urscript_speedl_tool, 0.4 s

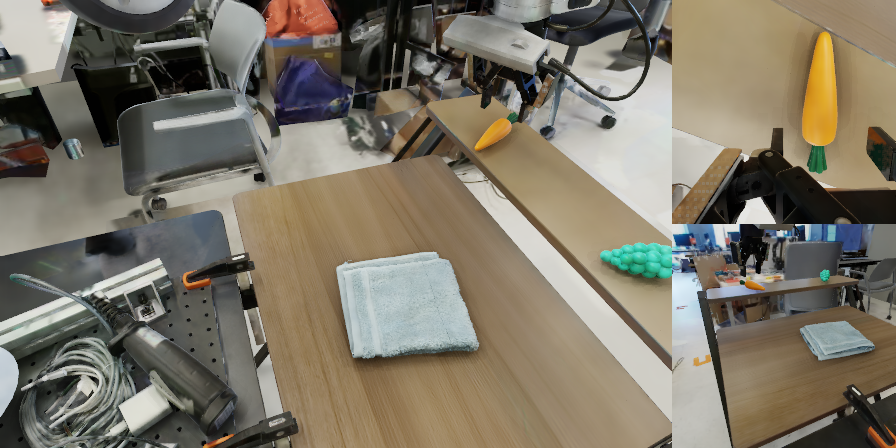R 280 360 658, 14 98 14, -70 0 71, 64. Camera 531, 0 69 73, 100 0 0

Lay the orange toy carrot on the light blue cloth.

speedl(in_tool([0.009, 0.003, 0.048, 0.00, -0.02, -0.02]), a=5)
rq_move(78)
